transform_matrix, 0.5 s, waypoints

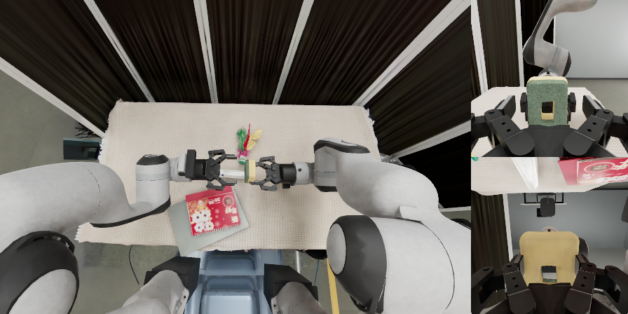R 452 -52 160, -8 100 0, -100 -8 1, 57. L 445 15 217, 8 -100 0, -100 -8 1, 85. Camera 259 -1 859, 34 3 -94, 8 -100 0
right matrix: -0.008 -0.997 -0.081 0.452 -0.002 -0.081 0.997 -0.052 -1.000 0.008 -0.001 0.160; gripper: 0.057
left matrix: 0.008 -0.997 0.076 0.445 -0.003 -0.076 -0.997 0.015 1.000 0.008 -0.004 0.217; gripper: 0.085

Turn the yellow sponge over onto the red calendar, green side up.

right matrix: 0.003 -0.998 -0.070 0.451 0.003 -0.070 0.998 -0.052 -1.000 -0.003 0.002 0.166; gripper: 0.017
left matrix: 0.001 -0.997 0.077 0.448 0.000 -0.077 -0.997 -0.034 1.000 0.001 0.000 0.216
